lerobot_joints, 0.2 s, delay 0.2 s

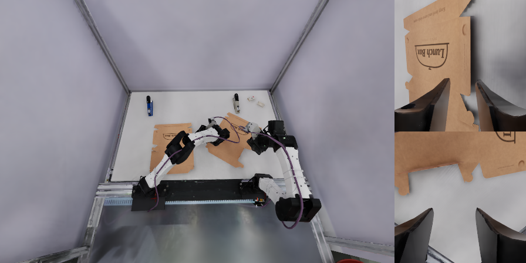R joints -5 54 52 -62 -16 -49, 204 -298 156, 44 26 -86, 71 -68 16, 53. L joints -58 139 110 -73 -59 -47, 329 38 50, 66 54 -51, 2 -70 -71, 31. Camera -140 39 951, 49 -1 -87, -3 -100 0
{"right_j1.pos": -5.2, "right_j2.pos": 53.7, "right_j3.pos": 52.2, "right_j4.pos": -61.6, "right_j5.pos": -16.3, "right_j6.pos": -49.1, "right_grip.pos": 57, "left_j1.pos": -58.3, "left_j2.pos": 138.9, "left_j3.pos": 110.1, "left_j4.pos": -72.9, "left_j5.pos": -58.6, "left_j6.pos": -47.2, "left_grip.pos": 34}

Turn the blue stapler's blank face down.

{"right_j1.pos": -5.2, "right_j2.pos": 53.7, "right_j3.pos": 52.2, "right_j4.pos": -61.6, "right_j5.pos": -16.3, "right_j6.pos": -49.1, "right_grip.pos": 58, "left_j1.pos": -58.5, "left_j2.pos": 139.1, "left_j3.pos": 106.0, "left_j4.pos": -68.2, "left_j5.pos": -58.6, "left_j6.pos": -46.7, "left_grip.pos": 33}
